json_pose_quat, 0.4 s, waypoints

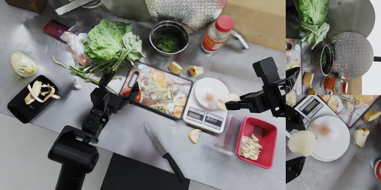R 521 -192 110, 20 21 -96, 66 -75 -3, 61. L 480 246 141, 96 -11 -27, -12 -99 -2, 92. Camera 234 96 771, 28 9 -95, 32 -95 0
{"right": {"position": [0.521, -0.192, 0.110], "rotation": [0.065, -0.927, -0.345, -0.130], "gripper": 0.061}, "left": {"position": [0.480, 0.246, 0.141], "rotation": [0.028, 0.797, -0.052, 0.602], "gripper": 0.092}}

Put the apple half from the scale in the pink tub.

{"right": {"position": [0.446, -0.319, 0.081], "rotation": [0.097, -0.868, -0.473, -0.117], "gripper": 0.050}}
